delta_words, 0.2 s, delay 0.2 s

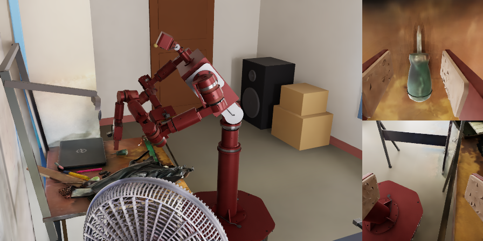R -58 763 1952, 46 56 -69, -85 6 -52, 74. L -352 815 1832, -14 99 0, -19 -3 98, 40. Base. Head 0 63. Camera 876, 0 34 94, 100 0 0

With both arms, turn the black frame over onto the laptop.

R right 0 tipaway 0 L left 33 up 24 near 33 tipaway 14 ccw 1 tipleft 5 open 1 B500500500 E500499
